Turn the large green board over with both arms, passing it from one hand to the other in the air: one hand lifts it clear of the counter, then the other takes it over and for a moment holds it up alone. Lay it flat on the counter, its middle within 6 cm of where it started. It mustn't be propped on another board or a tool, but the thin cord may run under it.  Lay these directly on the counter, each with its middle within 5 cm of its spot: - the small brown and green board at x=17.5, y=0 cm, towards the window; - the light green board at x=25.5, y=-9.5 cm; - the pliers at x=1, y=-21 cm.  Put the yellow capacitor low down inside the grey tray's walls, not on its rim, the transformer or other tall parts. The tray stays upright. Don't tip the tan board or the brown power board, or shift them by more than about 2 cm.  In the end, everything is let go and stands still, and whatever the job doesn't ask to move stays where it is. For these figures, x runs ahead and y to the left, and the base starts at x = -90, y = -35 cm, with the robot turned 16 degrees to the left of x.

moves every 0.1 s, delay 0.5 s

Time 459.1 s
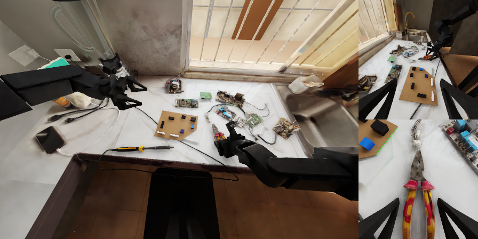C560 R552623293482583554595500532071e628563263 L466575322598520493494493400079e380528276

R508447520506488502500
R530451532509483500500e542427470
R541457542511478499500e542418456
R554461553512481497500
R556465559513482496500
R554466557512481497500
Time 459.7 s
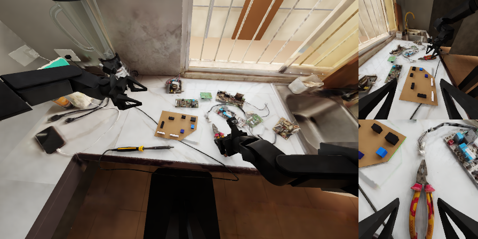C560 R551612294475583551591502541071e632553261 L466575322598520493494493400079e380528276

R554468555511481497500
R551471553510486497500
R545475546509490497500
R528485530506497498500
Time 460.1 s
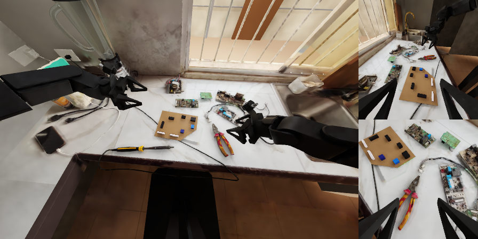C560 R560596306451575544566499575071e644530250 L466575322598520493494493400079e380528276

R514492519504502498500
R501496506
R499496504
R498496504
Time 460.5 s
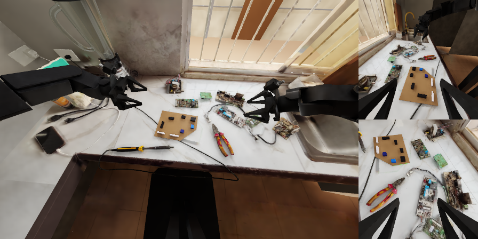C560 R575586319439571534540491591071e645521247 L466575322598520493494493400079e380528276

R499495504
R499496503
R500497502
hold
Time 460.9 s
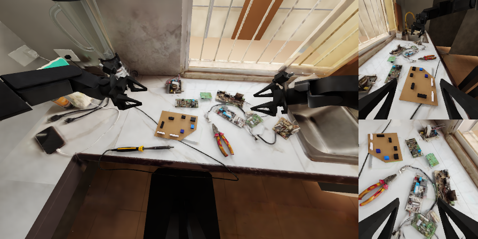C560 R579585323440571537542489590071e645521247 L466575322598520493494493400079e380528276

hold
hold
hold
hold
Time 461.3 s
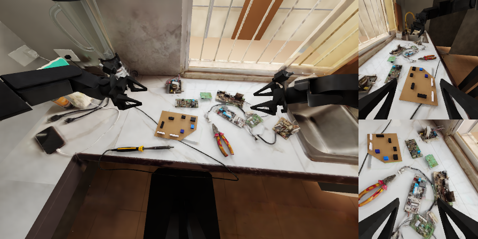C560 R578585324440571537542488590071e645521247 L466575322598520493494493400079e380528276

hold
hold
hold
hold
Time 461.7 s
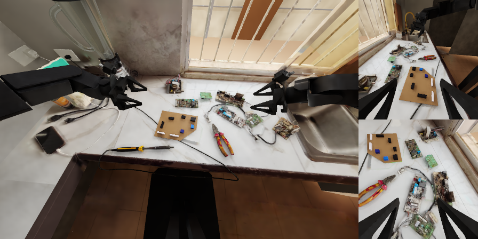C560 R578584324440571538542487590071e645521247 L466575322598520493494493400079e380528276

hold
hold
hold
hold
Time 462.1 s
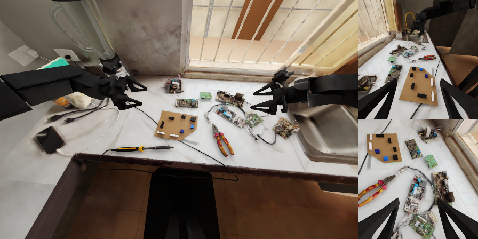C560 R578584324440571538542487590071e645521247 L466575322598520493494493400079e380528276

hold
hold
hold
hold
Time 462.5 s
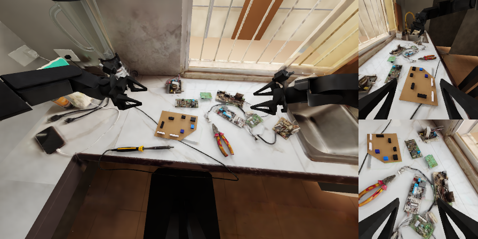C560 R578584324440571538542487590071e645521247 L466575322598520493494493400079e380528276

done
